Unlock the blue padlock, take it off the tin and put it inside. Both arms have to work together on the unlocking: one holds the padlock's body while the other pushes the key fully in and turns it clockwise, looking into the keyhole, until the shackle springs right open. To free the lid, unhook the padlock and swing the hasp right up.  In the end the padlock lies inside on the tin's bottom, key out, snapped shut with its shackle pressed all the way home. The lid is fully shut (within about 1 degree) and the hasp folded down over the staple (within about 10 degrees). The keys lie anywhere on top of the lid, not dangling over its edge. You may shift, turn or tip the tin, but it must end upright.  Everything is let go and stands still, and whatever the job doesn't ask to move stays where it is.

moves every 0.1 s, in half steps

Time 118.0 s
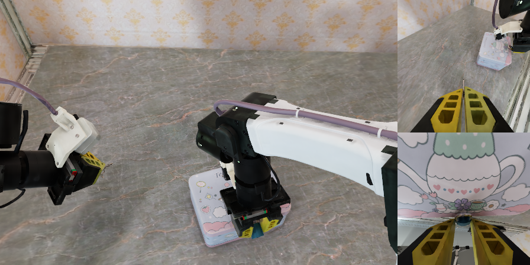C551 R526657317512596474595497530023 L457634338564563545558499419001

hold
R498498499
hold
R498498499
hold
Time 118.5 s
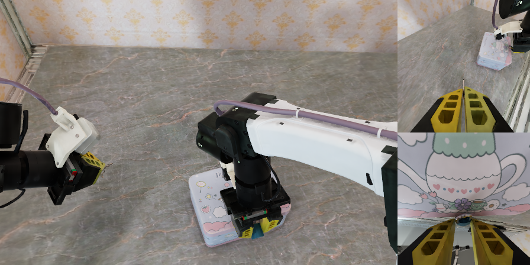C551 R526657317511596474595497530023 L457634338564563545558499419001

R496498501
R496498501
R496498501
R494498502501498504490
R494498502
R492496500500498506490
R492496500500498506490
R490496501500498508490
R490496501500498508490
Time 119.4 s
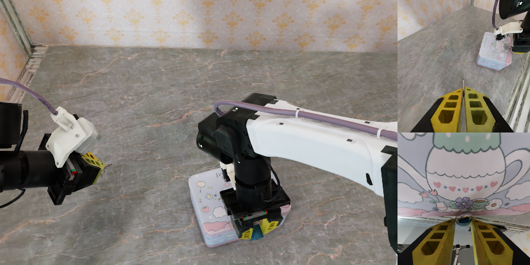C551 R526657316511596473596498529023 L457634338564563545558499419001

R490496501500498508490
R490496503502498508490
R491496505502498506490
R492496507504496505490
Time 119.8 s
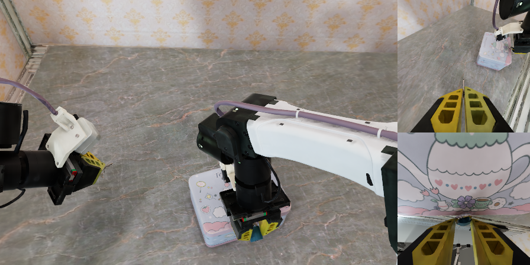C551 R525657316510595472596499529023 L457634338564563545558499419001

R492496507504496505490
R494496508504496505490
R494496508504498505490
R494496508
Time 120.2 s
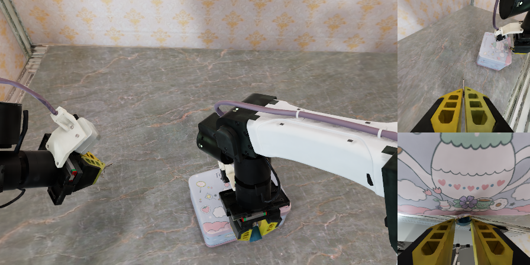C551 R525657316509596472595500530023 L457634338564563545558499419001

R496496507
R497496505
R499498504
R501498504
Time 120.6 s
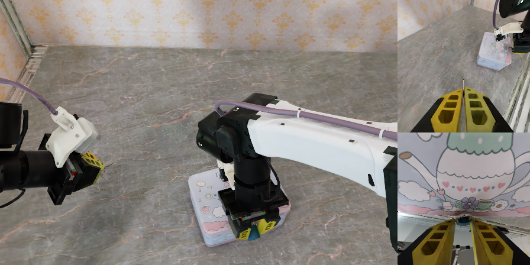C551 R524657316507596473595501530023 L457634338564563545558499419001

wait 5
R501500502
R501502502501500498490
R501504502
R501506502501500496490
R498506501
R498506501
R496506499
R494506500
R494506500
R494506500
R494506500
R494506502
R494506500
R498506499
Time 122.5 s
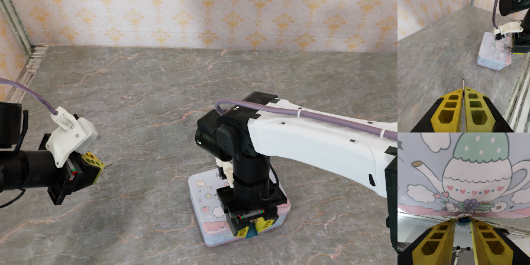C551 R523657317506596474595502530023 L457634338564563545558499419001

R501508496498502494490
R503506497498502494490
R503506497
R505506496
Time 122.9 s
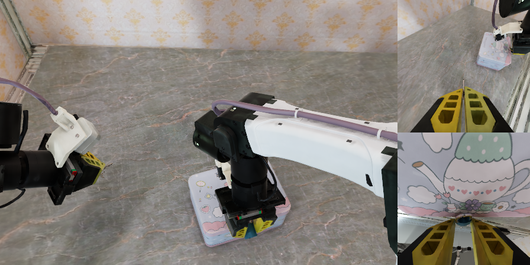C551 R523657317507596474596501529023 L457634338564563545558499419001

R505506496
R505506496
R505506496
R505508494
R506510492
R505514490
R507516488
R506518486
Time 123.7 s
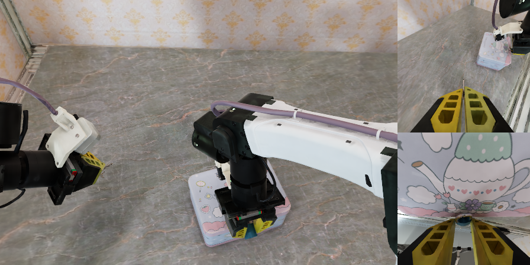C551 R523657317508596475596500529023 L457634338564563545558499419001

R507520483
R506520484
R504520484
R500518487
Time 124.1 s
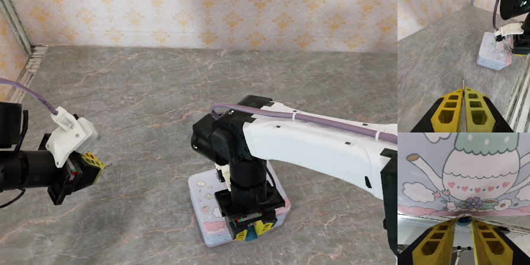C551 R523657316509596474596499529023 L457634338564563545558499419001

R500518487
R498518488
R497518489
R497518489
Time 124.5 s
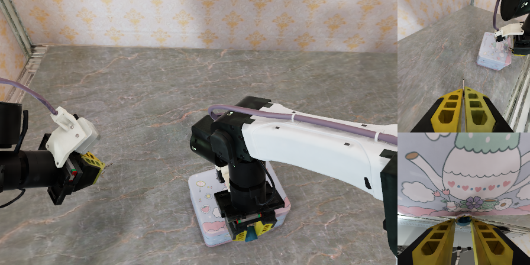C551 R523657316510596475596498529023 L457634338564563545558499419001

R497518489
R499518490
R499518490
R499518490
R497518490
R499518490
R499518490
R497520490
R497522489
R495524489
R493526490
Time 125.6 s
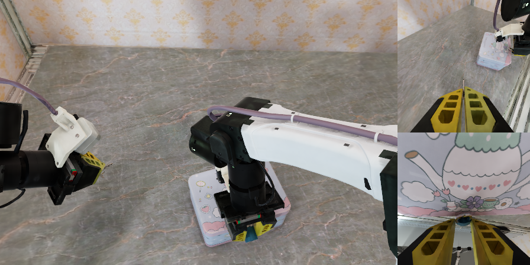C551 R523657315510596475596497529023 L457634338564563545558499419001

R490526488
R488528489
R484526488495498506490
R482526489495498506490
